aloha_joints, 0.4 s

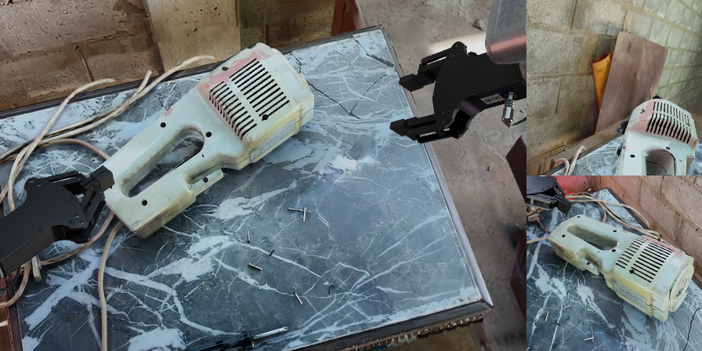R joints 37 69 -73 -85 -89 -98 148, 403 -204 152, 31 53 -79, 87 -49 1, 45. L joints -16 -96 85 82 72 63 -122, 432 104 91, 49 -83 -26, -80 -55 25, 3. Camera 119 21 790, 36 -10 -93, -26 -96 0
[-0.272, -1.667, 1.489, 1.426, 1.263, 1.096, -2.121, 0.05, 0.645, 1.203, -1.270, -1.488, -1.552, -1.718, 2.582, 0.73]

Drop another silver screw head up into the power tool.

[-0.325, -1.740, 1.398, 1.181, 1.161, 1.207, -1.735, 0.00, 0.645, 1.203, -1.270, -1.488, -1.552, -1.718, 2.582, 0.74]
